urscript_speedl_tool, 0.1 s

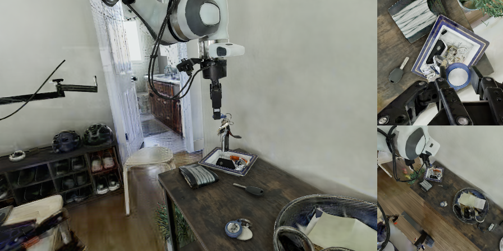R 76 179 614, 2 100 0, 10 -1 99, 35. Camera 370, -2 33 95, 100 7 0

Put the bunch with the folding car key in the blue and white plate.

speedl(in_tool([0.012, 0.053, 0.016, 0.00, 0.01, -0.07]), a=5)
rq_move(255)
